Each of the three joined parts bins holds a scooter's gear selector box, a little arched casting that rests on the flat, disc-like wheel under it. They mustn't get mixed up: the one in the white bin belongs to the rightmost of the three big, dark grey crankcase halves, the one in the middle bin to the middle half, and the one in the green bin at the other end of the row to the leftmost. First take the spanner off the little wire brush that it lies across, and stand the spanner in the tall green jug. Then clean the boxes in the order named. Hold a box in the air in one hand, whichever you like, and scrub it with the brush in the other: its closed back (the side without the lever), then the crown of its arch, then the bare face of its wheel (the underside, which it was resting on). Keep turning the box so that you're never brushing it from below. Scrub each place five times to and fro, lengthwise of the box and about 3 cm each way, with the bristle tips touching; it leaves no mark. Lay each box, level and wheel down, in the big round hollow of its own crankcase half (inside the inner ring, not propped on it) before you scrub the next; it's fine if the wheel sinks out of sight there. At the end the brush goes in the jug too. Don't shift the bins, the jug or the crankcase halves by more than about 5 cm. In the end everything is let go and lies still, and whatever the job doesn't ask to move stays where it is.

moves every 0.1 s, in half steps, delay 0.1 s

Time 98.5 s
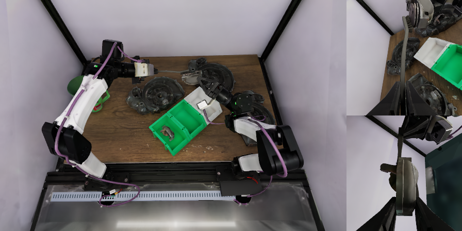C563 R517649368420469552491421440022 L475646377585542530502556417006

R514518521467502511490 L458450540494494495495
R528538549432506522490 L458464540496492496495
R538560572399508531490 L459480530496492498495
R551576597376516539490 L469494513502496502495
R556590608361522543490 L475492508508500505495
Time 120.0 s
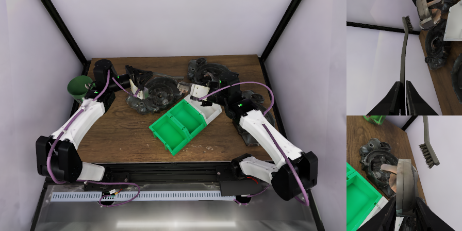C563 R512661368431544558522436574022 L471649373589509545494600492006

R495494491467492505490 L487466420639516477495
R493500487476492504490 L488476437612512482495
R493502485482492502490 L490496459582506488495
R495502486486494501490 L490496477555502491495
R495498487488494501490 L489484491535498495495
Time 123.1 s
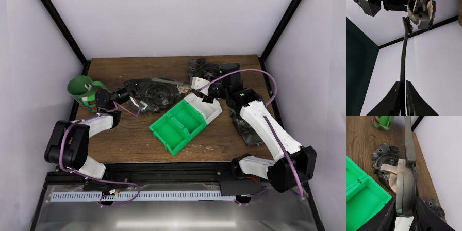C563 R512661367429550549521448583022 L470652367589477538502588547006

L563506494500512502495
R494498497 L571504493500516504495
R494496497 L537504495500512504495
R494496495 L498504502498504504495
R494496495 L467506505498496504495
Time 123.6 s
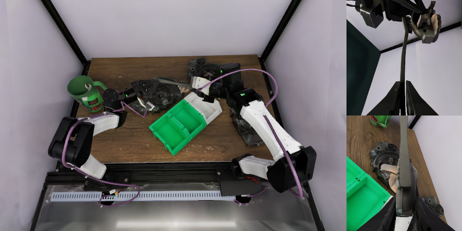C563 R513661368430551550522448583022 L477653365591477534505588547006

R494496495 L451508507498492504495
R494496495 L480508502498498504495
R494496495 L514506495498504504495
R496496498 L549504491498512504495
R496498498 L563502490498516504495
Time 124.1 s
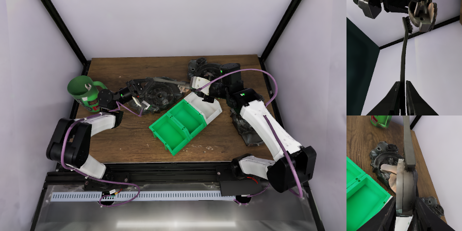C563 R513661368430551550522448583022 L473652367590476537503588548006

R496498498 L539504494498512504495
L500506502498502504495
L467510507496496504495
L449512507496492504495
L478510504496496504495
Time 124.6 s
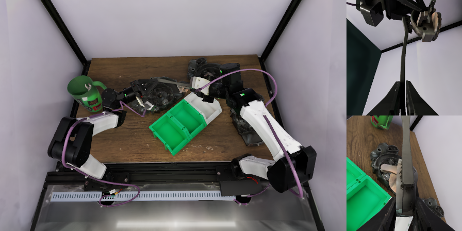C563 R512660367429550550521448583022 L475652366591476535505588548006

L514508497496504504495
L549508494498512504495
L563506494498514504495
L538508498496510504495
L500510502495502506495
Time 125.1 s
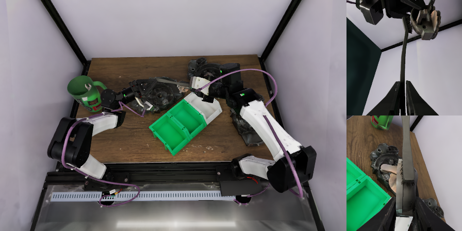C563 R512660367429550550521448583022 L476652365591476534506588548006

L467512507495494506495
L449514507495490506495
L478512504496496504495
L516510498496504504495
L549508494496512504495
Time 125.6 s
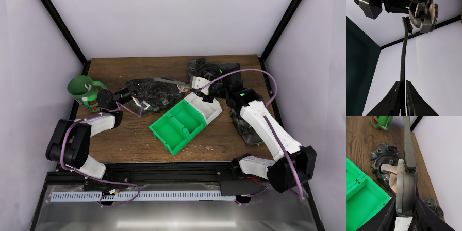C563 R512660367429550550521448582022 L472652366589476537504588548006

L563506494496516504495
L536508499495510506495
L500510504495502506495
L469512507496496504495
L451514507496492504495
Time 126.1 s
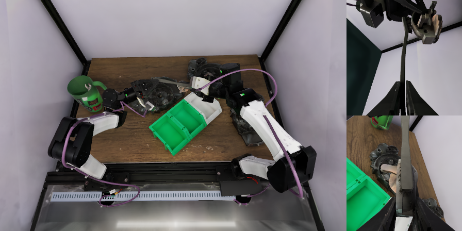C563 R512660367429550550521448582022 L477652365591476534506588548006

L478512504496496504495
L514510497497504506495
L549506493497512506495
L563506494495514506495
L536506497495510506495
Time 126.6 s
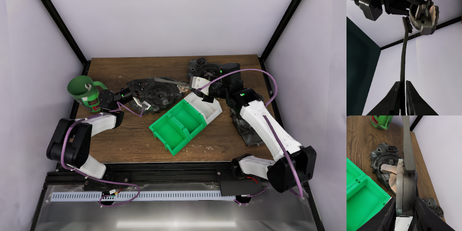C563 R512660367429550550521448583022 L475652365591476535505588548006

L500508504496502504495
L467512507496496504495
L451514507496492504495
L452498496496494504495
R500500498 L461482482
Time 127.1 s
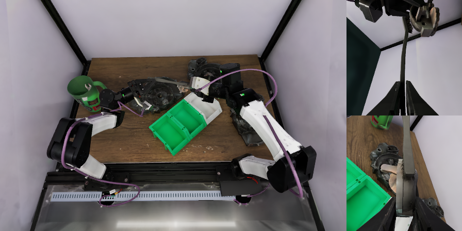C563 R512661367429550550521448583022 L472652366590476537504588547006

R498496500516492498490 L471462483480506502495
R498492502533486495490 L479444484466512499495
R495488506569476492490 L486436503428516495495
R495484510599468489490 L490430525398518493495
R495472514626468486490 L494444540374514492495
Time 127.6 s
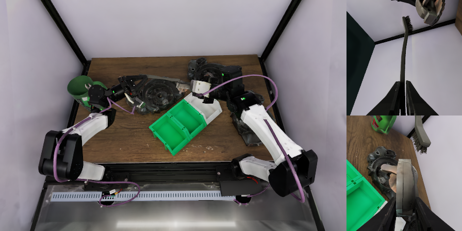C563 R511660365424539551513431571022 L465642368589483542505596528006

R496452522642472487490 L498472542358510493495
R498434524654482486490 L503506536348504496495
R500424520660488487490 L505526533346498498495
R504424516658496487490 L506548523351496506495
R509430515652506488490 L507560509358492513495
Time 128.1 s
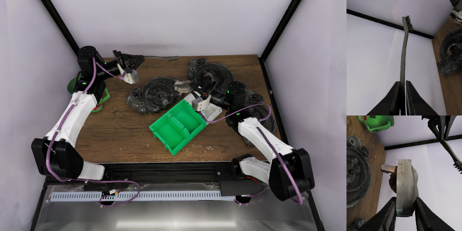C563 R509656365415500552500400500022 L465630380588512545508591460006

R513438509631512492490 L509568485380494517495
R516442505615518497490 L511568463402498521495
R520452506578518501490 L516562441430504514495
R521466510548518504490 L518544433455506508495
R521484516522518504490 L518520441476508500495
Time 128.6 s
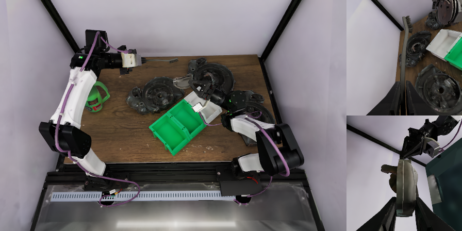C563 R508648363413472540499419441022 L465640382583543536504559419006

R518500524506518505490 L516502457488508497495
R517514532496520504490 L513482465496508496495
R517518536492520503490 L513470469501508494495
R517520538490520503490 L515468469503508492495
R515516536490518503490 L515466471505510492495
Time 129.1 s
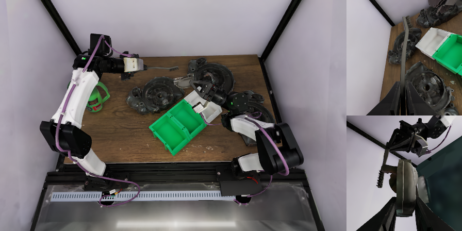C563 R509647362413469539499423436022 L465645380581548533503553416006

R513510531491516505490 L515468473505508492495
R510506523492512503490 L512476479503508492495
R507504515494508503490 L509486487501506494495
R503502508 L507496495498504496495
L504502500
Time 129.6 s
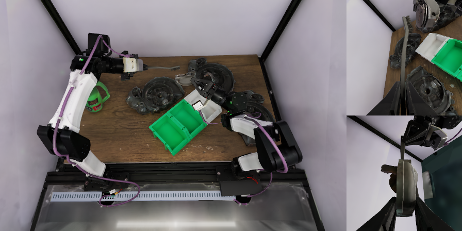C563 R511649366417469546495421439022 L467640376584544532502556417006

L502504502
R498498496 L500504504
R498498496 L500504504
R498498496 L500504504
R498498496 L500504504
R498498496 L500504504
R498498496 L500504504
R498498496 L500504504
R498498496 L500504504
R498498496 L502508496498498504495
R498498496 L505510490498496504495
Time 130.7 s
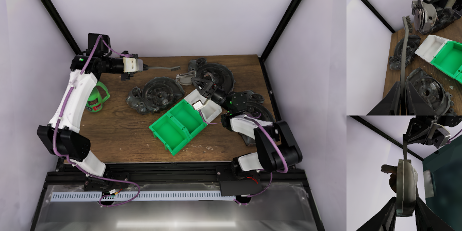C563 R511649366417469547495421439022 L467640376584544531502556417006

R498498496 L506514482497496506495
R498496498 L504518478497498506495
L498512480
L496502480506498503495
L513498487506500503495
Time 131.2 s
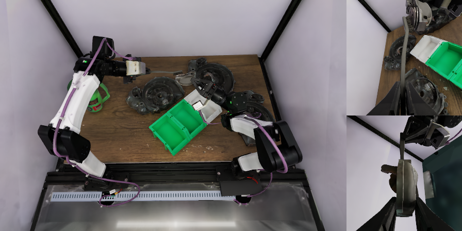C563 R510649366416470545496421439022 L469643374584546529501552415006

R502496502 L535494495506504503495
R504496502 L552490503506508503495
R504496502 L562488506504510502495
R504496504 L528498501502506502495
R504496504 L488508495500498502495
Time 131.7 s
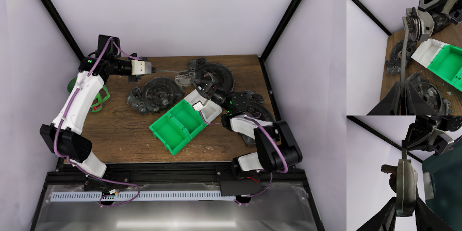C563 R511649366417470546495420440022 L475641375585545528498555417006

R498496500 L461512484498496502495
R500496500 L444516479498492502495
R500496500 L469510483498496502495
R500496500 L507500489498502502495
R500496500 L541490496502510500495
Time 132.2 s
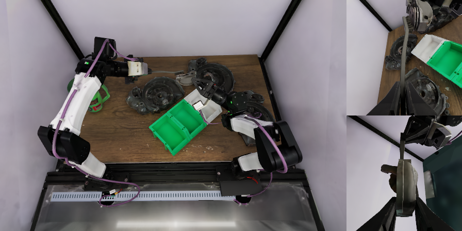C563 R511649366417470547495420440022 L470643374583546531501553415006

R500496500 L558486501504512500495
L528496497502508500495
L491506489500502500495
R498498498 L459512482498496502495
R498498498 L446514477498494502495
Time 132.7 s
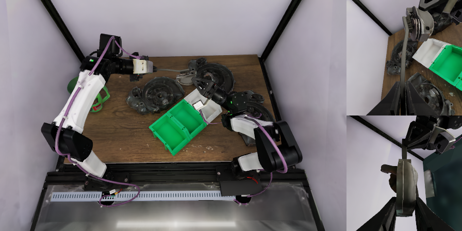C563 R511649366417470547495420440022 L475642375585545529499555416006

L472508481498496502495
L507498489500502502495
L541490494502510500495
L556488501504512500495
L530496497502508500495
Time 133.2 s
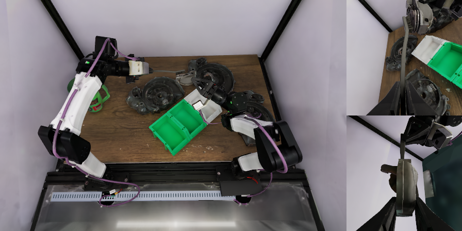C563 R511649366417469547496421439022 L473642374584546530500554416006

L491506491
L461510482498496502495
L446514477498494502495
L470508481498496502495
L507496487500504500495
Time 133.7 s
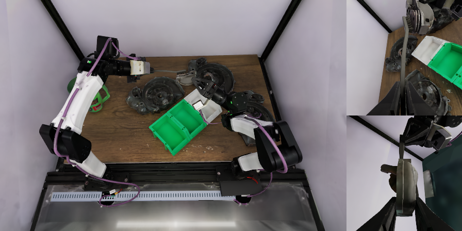C563 R511649366417469547495421439022 L470643374583546531501553415006

L541490496502510500495
L558486501504512500495
L530494497504508500495
L489504491
L459510482500496500495
